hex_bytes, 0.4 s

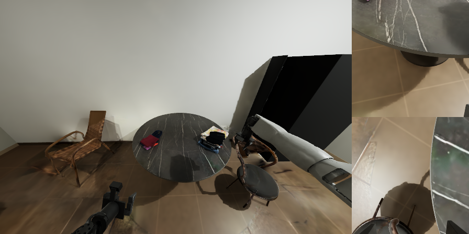R 471 541 525, -22 97 -14, -56 0 83, 52. L -248 583 246, 14 54 83, 99 0 -17, 89. Base. Camera 870, 0 49 87, 100 0 0

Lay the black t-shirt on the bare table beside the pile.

8008008008008008006CA80080080080080080003B8FA800800
